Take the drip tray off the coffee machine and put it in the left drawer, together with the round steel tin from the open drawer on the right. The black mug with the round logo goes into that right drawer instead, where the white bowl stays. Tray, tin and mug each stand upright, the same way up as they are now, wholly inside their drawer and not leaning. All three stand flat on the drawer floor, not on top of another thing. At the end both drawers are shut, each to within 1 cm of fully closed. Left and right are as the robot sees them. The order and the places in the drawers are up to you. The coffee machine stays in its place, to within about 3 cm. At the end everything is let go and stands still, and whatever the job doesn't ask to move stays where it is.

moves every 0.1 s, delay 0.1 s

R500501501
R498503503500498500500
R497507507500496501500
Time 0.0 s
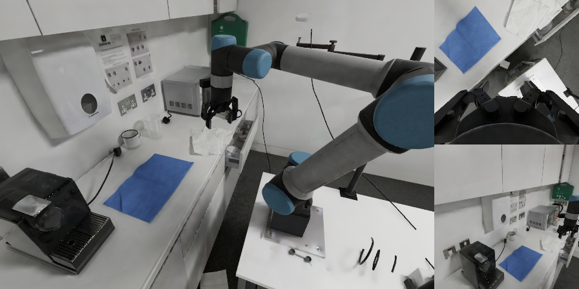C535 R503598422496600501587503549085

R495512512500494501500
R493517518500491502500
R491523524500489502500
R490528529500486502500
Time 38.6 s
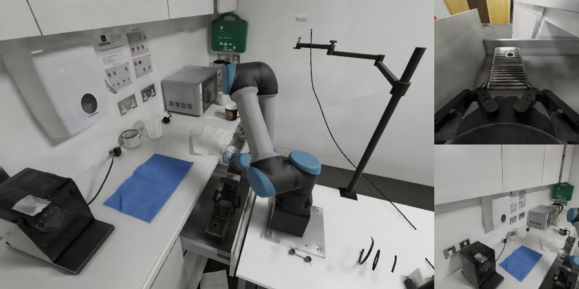C535 R508715408472558424406500534077

R500502500500500500514
R500502501501500500508
R500501501501500500508
R500500501501500500508
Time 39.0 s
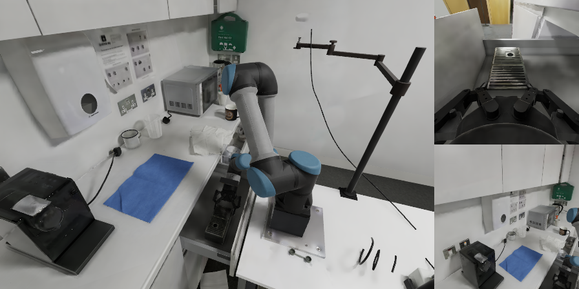C535 R508715407472558424406500534079

hold
hold
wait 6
R503480510
R506461520
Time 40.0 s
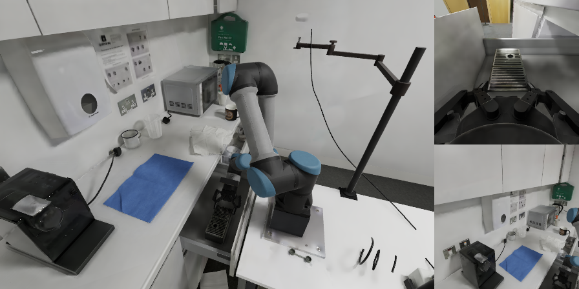C535 R508715408472559424406500534085

R512449537505500498485
R517443550511500496485
R522444562517500494485
R524447569522500492490
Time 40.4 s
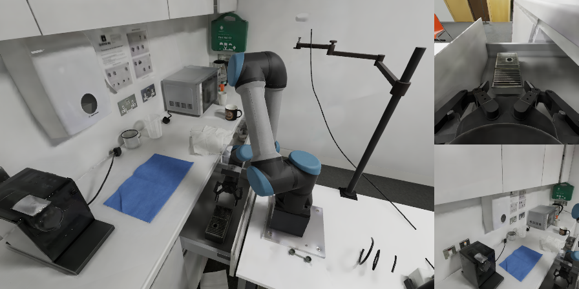C535 R510706413473561425406500534085

R526449573525501492500
R521462557520501493500
R521463558520501493500
R521462561521501493500
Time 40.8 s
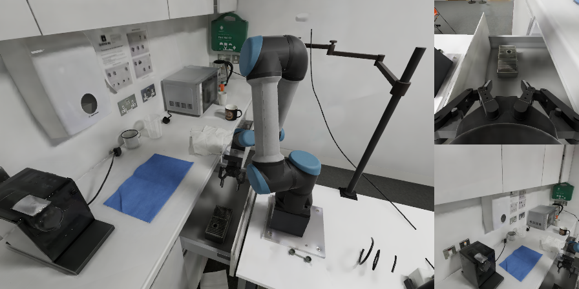C535 R516693431478576439406500534070

R523459567523500492500
R525455573525500492500
R520464558519500493500
R520463560520501493500
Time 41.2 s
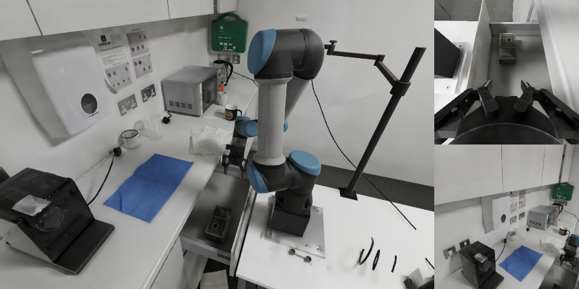C535 R521684445483587454406500534070

R521461562521501493500
R523458568523501492500
R525454574525501492500
R520464559520500493500
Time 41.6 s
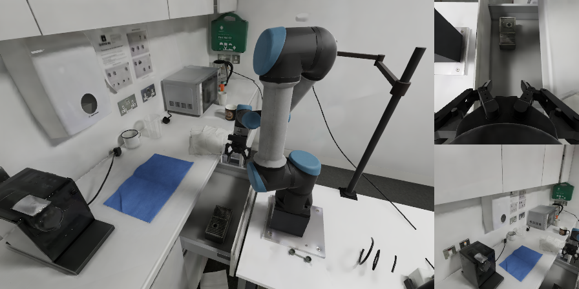C535 R527675459489594469406500534070

R521462560520500493500
R521461562521500493500
R523457569523500492500
R519465556519501494500
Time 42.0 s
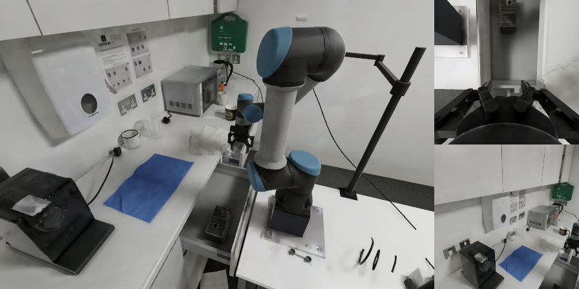C535 R532666474495599486406500534070

R514474541514501496500
R509484525508501498500
R505491514504500499500
R503495508
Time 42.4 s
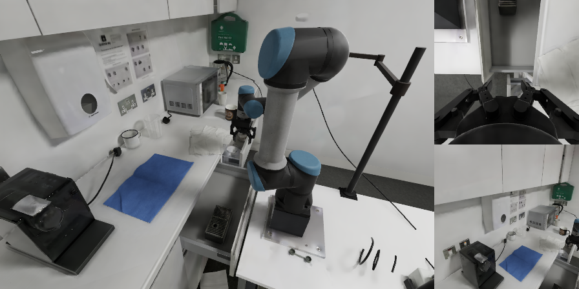C535 R536659484500600498406500534070

R501497505
R501499504
R500499502
hold
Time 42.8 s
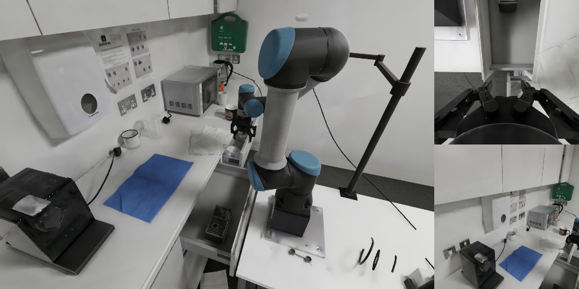C535 R536658486500600500406500534070

hold
hold
R500502498
R500502498
R500502498
R500502499
R500502499
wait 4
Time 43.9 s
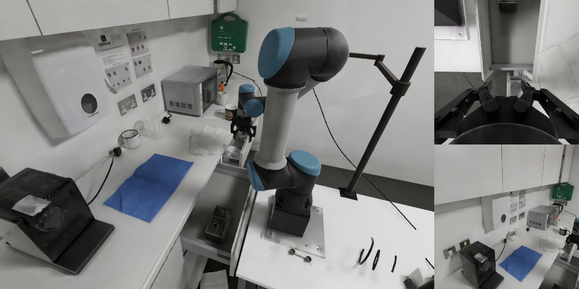C535 R536658486500600500406500534070

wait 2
R501504503501500501490
R502509507501500502490
R503513510501500503490
R504516513501500504490
R504518514501500504500
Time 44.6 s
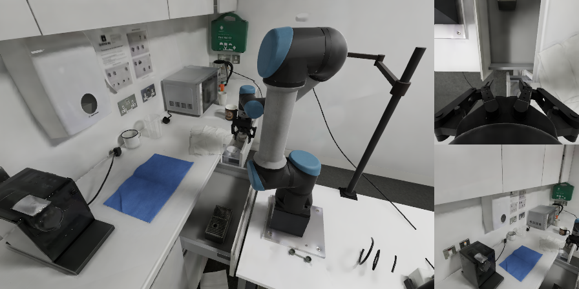C535 R537660487499600500406499534060

R505519514502500504500
R505519514502500504500
R504517513502500504500
R504517513501500504500
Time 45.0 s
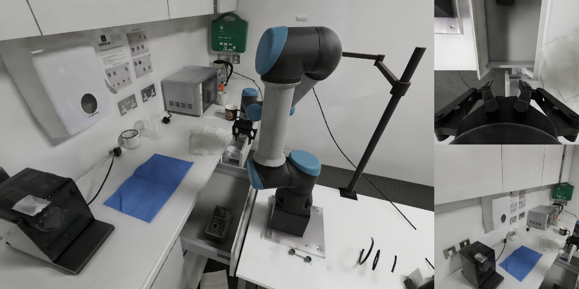C535 R538665490495600502406495534060

R504518513501500504500
R505518514501500504500
R505519514501500504500
R505519514502500504500
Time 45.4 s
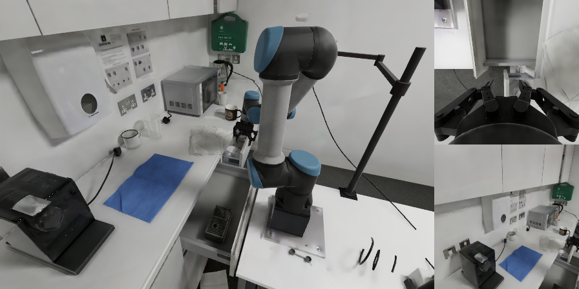C535 R539668493492600503406492534060

R505520514502500504500
R505520514502500505500
R504518513501500504500
R504517513501500504500
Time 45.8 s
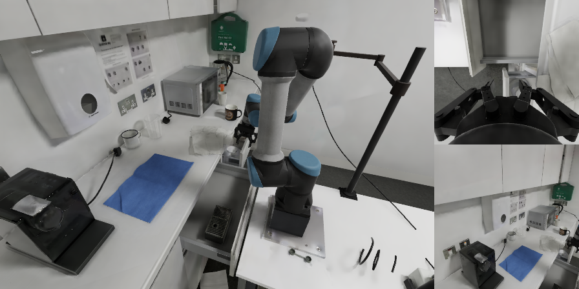C535 R540674497488599504407488534060

R504517513501500504500
R504518514502500504500
R505518516502500504500
R505519516502500504500
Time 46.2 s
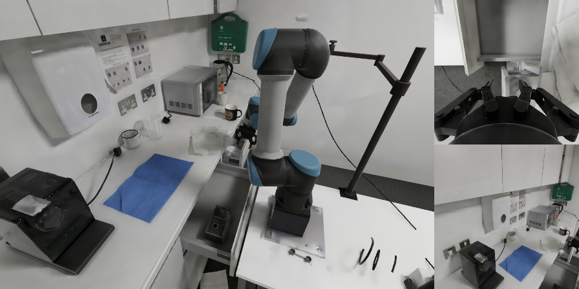C535 R541678500485599505407484534060

R505519516502500504500
R505519517502500505500
R504516515502500504500
R503517513501500504500
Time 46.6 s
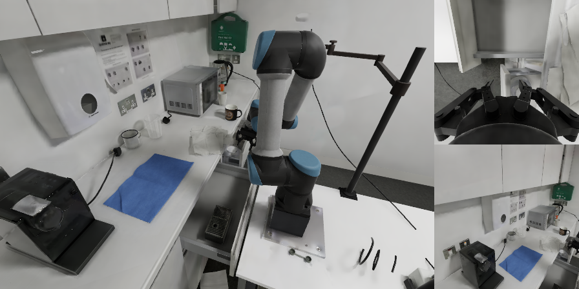C535 R542683503482598506408481534060

R502519511
R502521510
R501522509501500502500
R501523508
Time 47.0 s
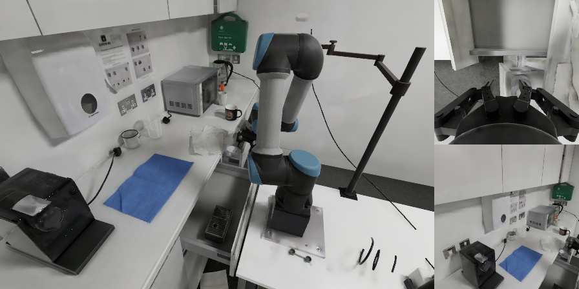C535 R543687505479598507408478534060

R501523508
R501523508
R501519507
R506514504
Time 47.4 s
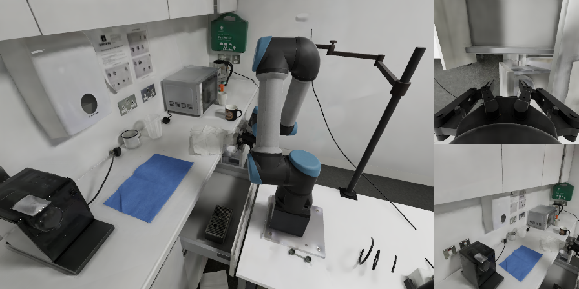C535 R543692506478597507409477534060

R512508500
R517504498
R521502495
R522501494
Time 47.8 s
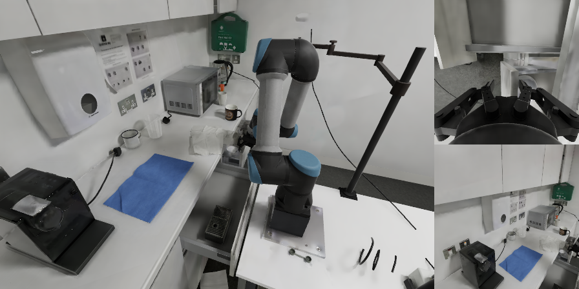C535 R545696507478597508409477534060

R523500493
R524499493
R520498494
R520498494
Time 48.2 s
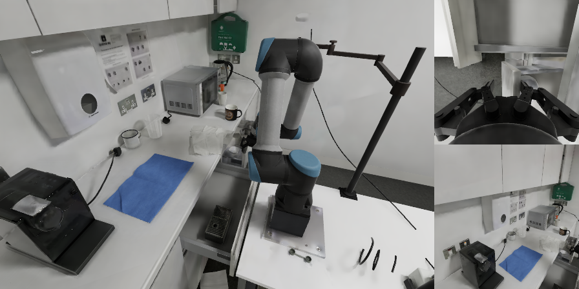C535 R550696505478597508409476534060

R520498494
R522498494
R523498493
R524498493
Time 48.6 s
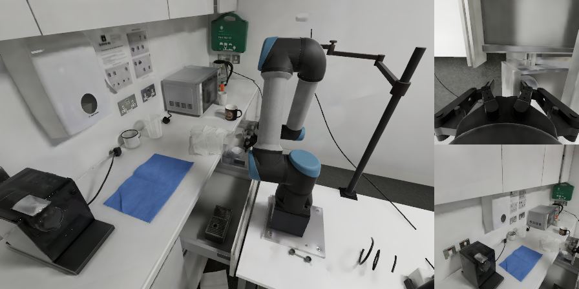C535 R555696503478597508409476534060

R525498493
R525499493
R520499494
R520499494
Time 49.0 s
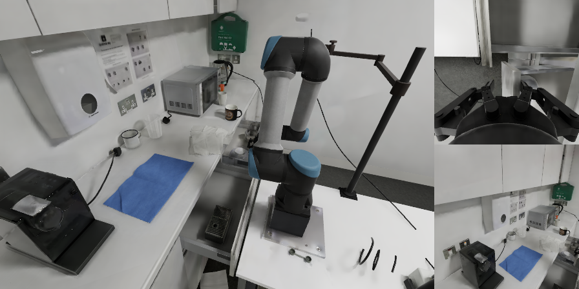C535 R560696501478597508409476534060

R520498494
R522498494
R523498493
R524498493
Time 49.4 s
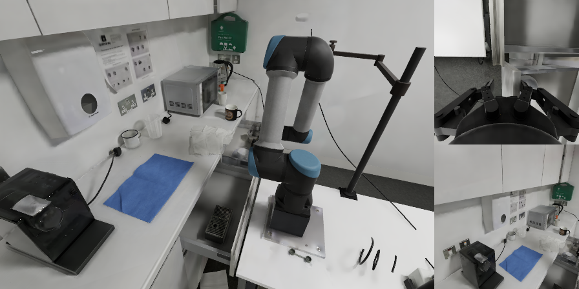C535 R565696499478597508409476534060

R525498493
R525498493
R521498494
R515498496
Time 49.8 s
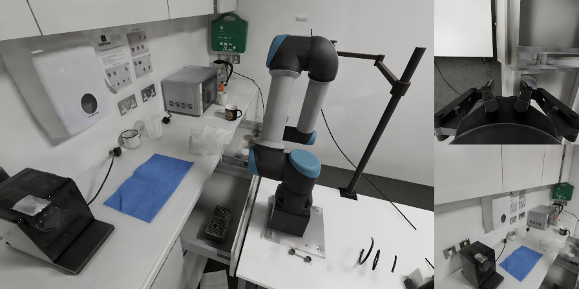C535 R570696497478597508409476534060

R510498498
R501481507501501500475
R495463515500503500475
R493458521499510499475
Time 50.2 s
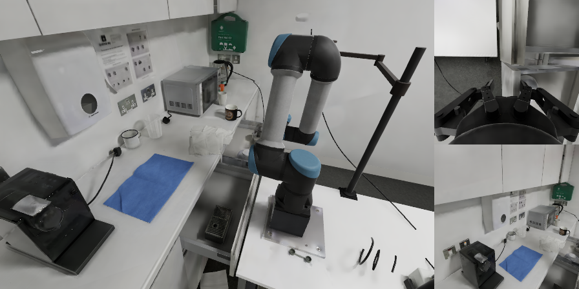C535 R573696497478597508409476534060

R492458526498518498490
R493463528497524498490
R495468529496528497500
R496471529496530497500
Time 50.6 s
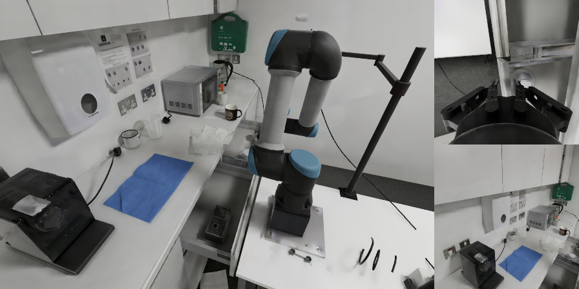C535 R572686502479598508414478545035

R496473530495531497500
R496474530495531496500
R496474530495531496500
R496474530495531496500
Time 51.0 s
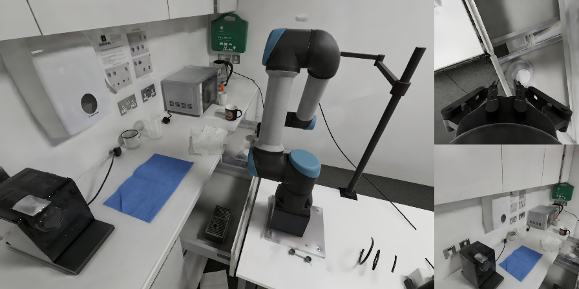C535 R571680508484598509428482567035

R496473530496531496500
R496473530496531497500
R496473530496532497500
R495473530496532497500
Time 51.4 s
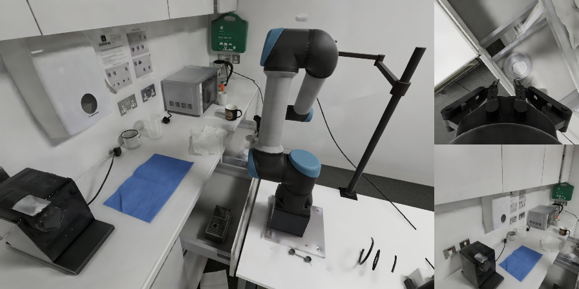C535 R571674515489599508447488584035

R495473530496532496500
R495473530495532496500
R495474530495531496500
R495474530495531496500
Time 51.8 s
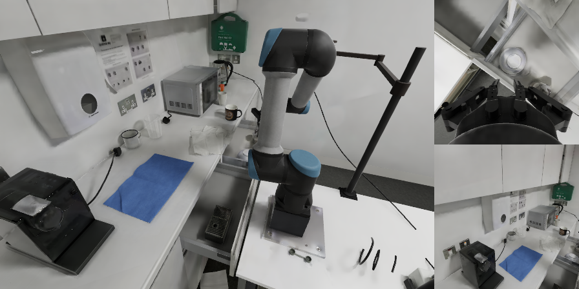C535 R571668522494600506471493595035

R495475529495531497500
R495475529495531497500
R495476529495532497500
R495482522496524497500
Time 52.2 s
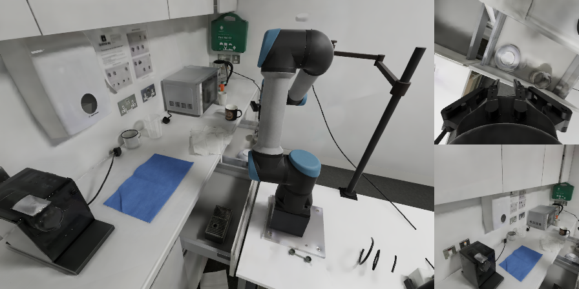C535 R571662529498600503497497600035

R496488516498516498500
R496493509499509499500
R497496505499504499500
R497498503
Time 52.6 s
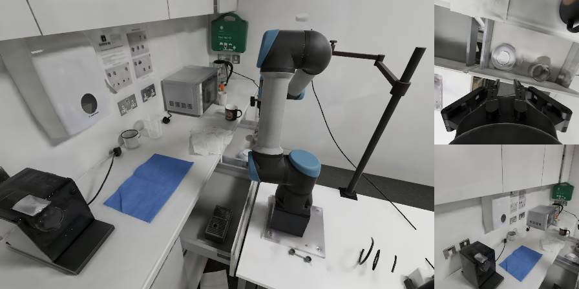C535 R570659533500600500513500599035

R497499502
R497500502
R498500501
hold
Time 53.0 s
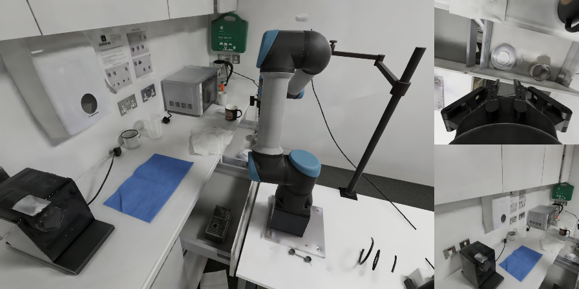C535 R570658533500600500514500599035

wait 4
R501502505
R504506519
R508513539500501501500
R513522563499501501500
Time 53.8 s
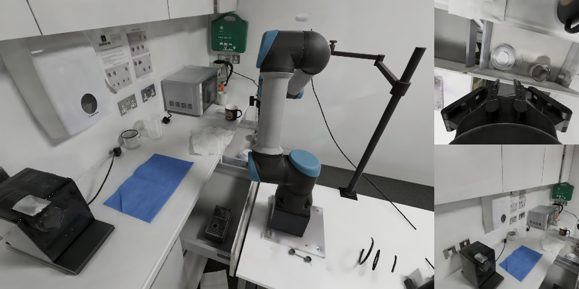C535 R570659535500600499514500599035

R518534585498502501500
R523547601497502501500
R526560610497502500500
R521551586498502500500
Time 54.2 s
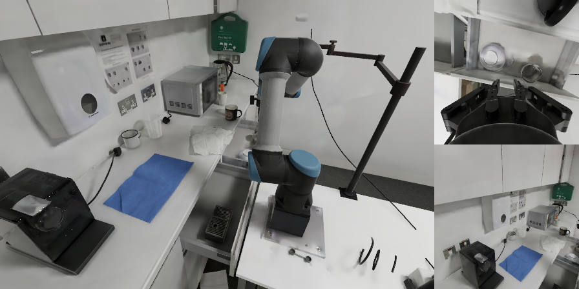C535 R574666553500600498514502599035

R522560584498502500500
R522567580498502500500
R523575578497502500500
R522577572497502500500
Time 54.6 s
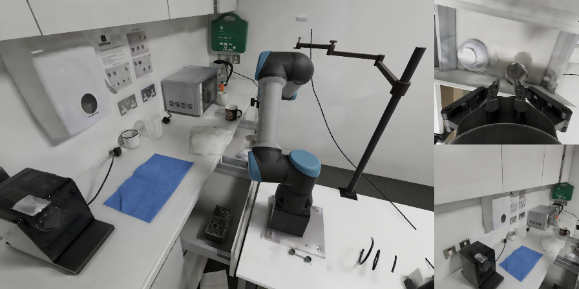C535 R579680575499600496516504599035

R520572560497502501500
R515557544
R511539528
R507523515
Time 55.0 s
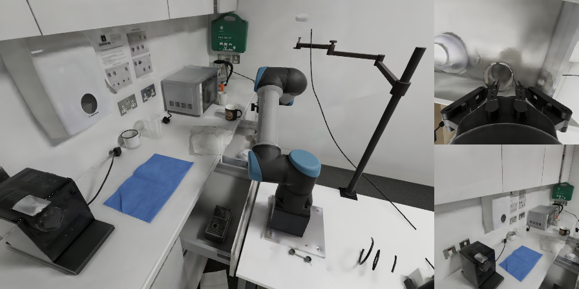C535 R583697590499600494517506598035

R505512507
R503506503
R503503501
R502502501
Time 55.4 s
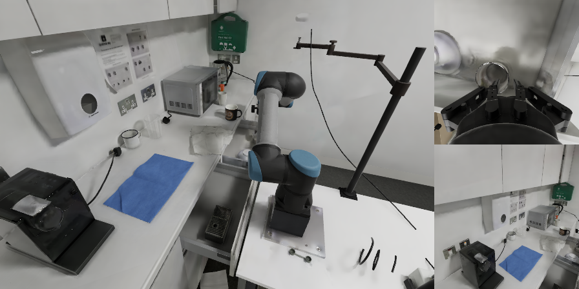C535 R584701593499600494517506598035

R502501500
hold
hold
hold
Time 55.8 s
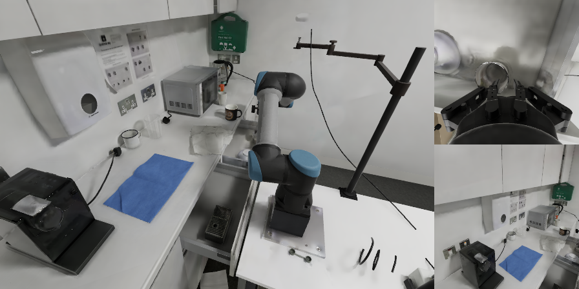C535 R585701593498600494517507598035

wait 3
R499506500
R498512501
R498518501
R497522501
R497523502
R497524502
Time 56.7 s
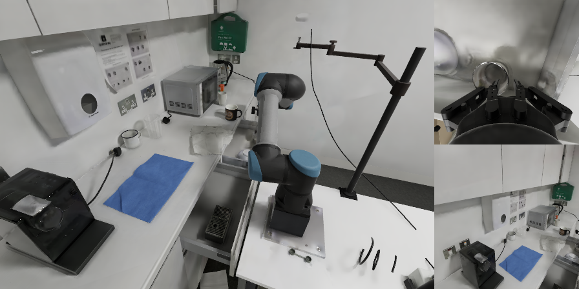C535 R585705593498600493518507598035

R496525503
R496523503
R496517502
R497511502
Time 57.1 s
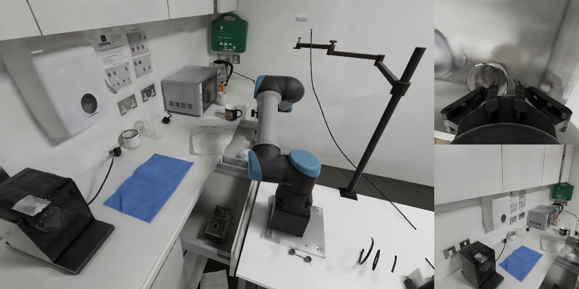C535 R585710593498600493518507598035

R497506501
R497503501
R497502501501500499465
R497501501501500499465
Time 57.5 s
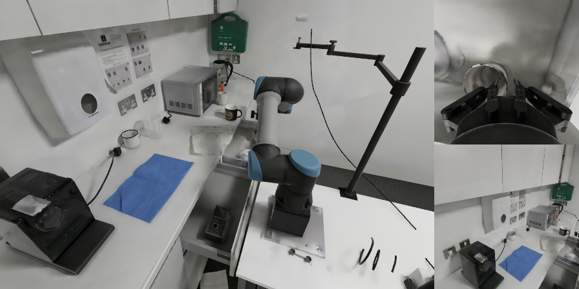C535 R585712593498600493518507598035

R498501501500500500465
R498501500
R499501499500500500481
R500500500500500500495
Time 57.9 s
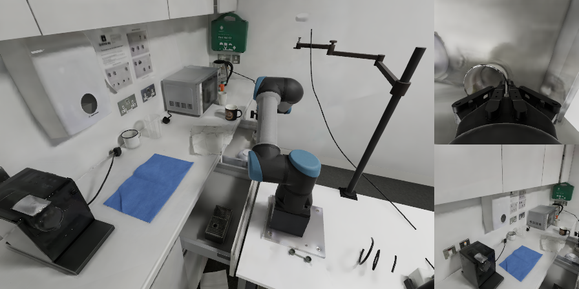C535 R584712593499600494518506598005

R500500500500500500495
R500500499500500500495
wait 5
R500498499
R498475500
R496452501
R492433492
R488420483
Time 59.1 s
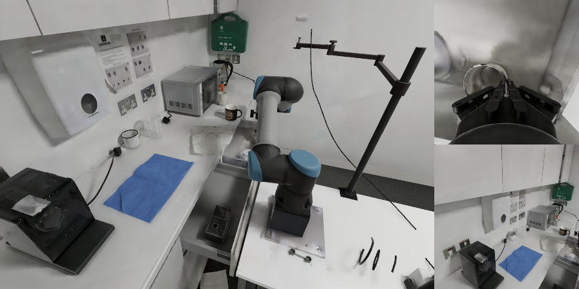C535 R583709593499600494518506598005

R483422465
R486439468
R483445455
R481449447
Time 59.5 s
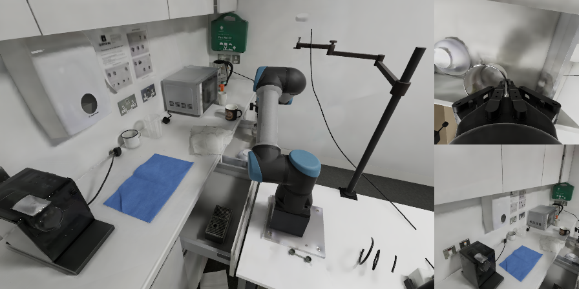C535 R580693587499600493518507598005

R479448438
R477445431
R482456445
R481455443
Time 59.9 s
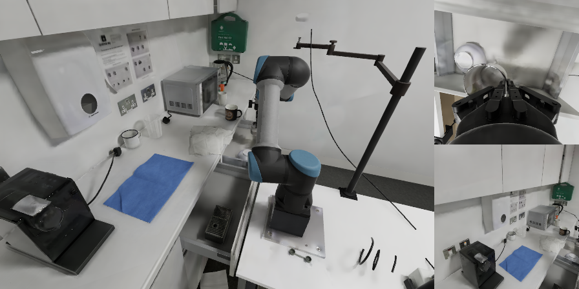C535 R576683575499600493518507598005

R482454440
R481451434
R482447427501502500495
R486458443
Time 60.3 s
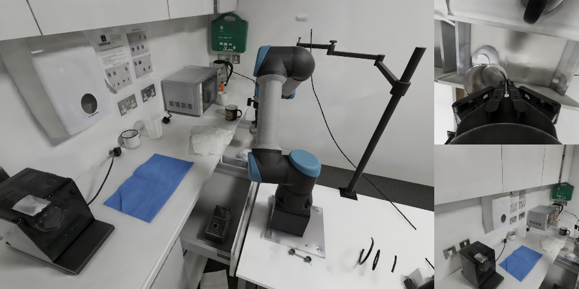C535 R571673561499600493518507598005

R487457441501505500495
R489456438501507500495
R490452431501510500495
R491449424500511500495
